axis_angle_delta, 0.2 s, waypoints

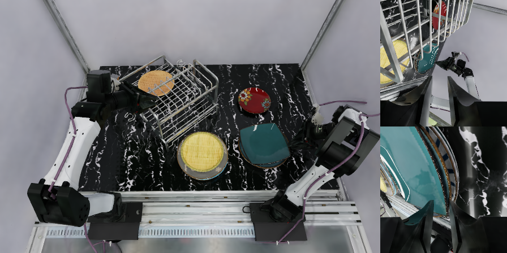R 259 -401 84, 25 57 -78, -17 -77 -61, 19. L 324 151 305, 61 -62 -50, 38 -33 86, 21. Camera -169 11 963, 50 1 -86, 0 -100 -1

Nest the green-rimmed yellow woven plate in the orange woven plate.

right position: 0.0 0.0 0.0; gripper: 2.0
left position: -2.7 -2.1 -1.7; rotation: -0.60 0.34 0.72 1.8; gripper: 2.0
